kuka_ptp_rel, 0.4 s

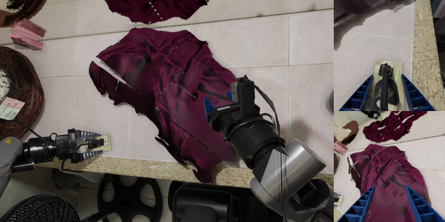R joints -20 -48 7 -139 128 -73 137, 399 -97 170, 60 53 -60, 27 -84 -47, 59. L joints -2 87 -30 -81 -32 -66 29, 257 366 18, 14 -72 -68, -98 -19 -1, 54. Camera 308 -209 866, 8 34 -94, 3 -94 -34

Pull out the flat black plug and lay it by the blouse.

R: GRIP(58.9)
L: PTP_REL {A1 -0.06, A2 -0.04, A3 -0.01, A4 0.07, A5 -0.05, A6 -0.07, A7 0.00}
L: GRIP(72.3)
